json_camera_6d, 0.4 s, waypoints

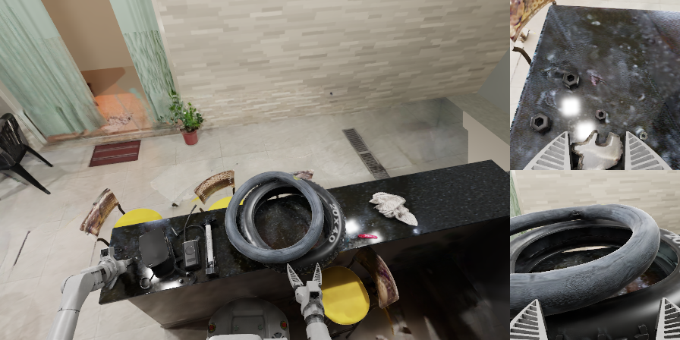R 212 426 1109, -1 -46 89, 100 -1 0, 119. L -661 466 1266, -15 18 97, 96 -22 19, 54. Camera 1269, -1 -67 -75
{"right": {"position": [0.212, 0.426, 1.109], "rotation": [-0.010, -0.887, -0.461, 1.000, -0.013, 0.003], "gripper": 0.119}, "left": {"position": [-0.661, 0.466, 1.266], "rotation": [-0.250, -0.958, 0.141, 0.957, -0.222, 0.186], "gripper": 0.054}}

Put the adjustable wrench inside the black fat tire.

{"right": {"position": [0.212, 0.426, 1.109], "rotation": [-0.010, -0.887, -0.461, 1.000, -0.013, 0.003], "gripper": 0.119}, "left": {"position": [-0.658, 0.464, 1.248], "rotation": [-0.247, -0.958, 0.143, 0.958, -0.219, 0.186], "gripper": 0.013}}
